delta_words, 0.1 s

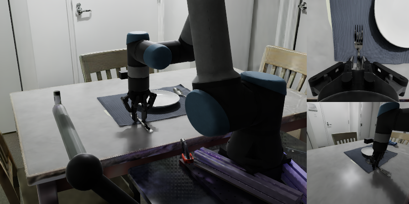R -53 479 1099, 0 100 0, 90 0 43, 26. Camera 504, 0 36 93, 100 0 0

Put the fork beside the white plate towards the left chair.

R right 1 down 1 away 1 tipaway 0 close 2
